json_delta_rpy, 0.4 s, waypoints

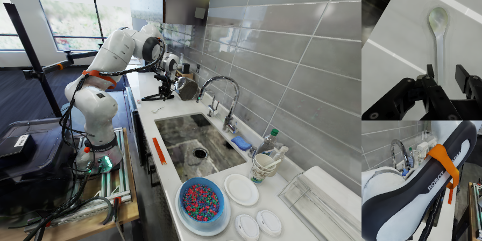R 416 454 82, -32 -19 -93, -50 86 0, 36. Camera 123 -609 634, 33 75 -57, 93 -36 7

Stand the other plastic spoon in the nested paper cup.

{"arm": {"position": {"x": -4.1, "y": 6.4, "z": -71.0}, "rotation": {"roll": -0.2, "pitch": 0.2, "yaw": 3.3}, "grip": 0.40}}
